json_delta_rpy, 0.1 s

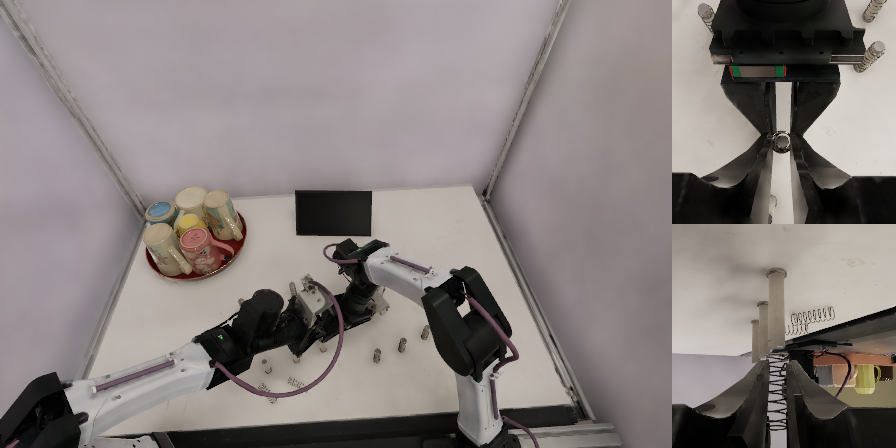R 247 -18 75, -25 42 -87, -86 -51 1, 14. L 240 -5 120, 43 -73 -53, -86 -51 0, 15. Camera -105 -46 859, 66 -1 -75, -5 -100 -3

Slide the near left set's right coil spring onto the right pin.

{"right": {"position": {"x": -0.2, "y": 0.2, "z": -1.2}, "rotation": {"roll": -0.1, "pitch": 0.1, "yaw": 0.0}, "grip": 0.00}, "left": {"position": {"x": 0.1, "y": -0.1, "z": -1.1}, "rotation": {"roll": 0.5, "pitch": 0.2, "yaw": 0.1}, "grip": 0.15}}
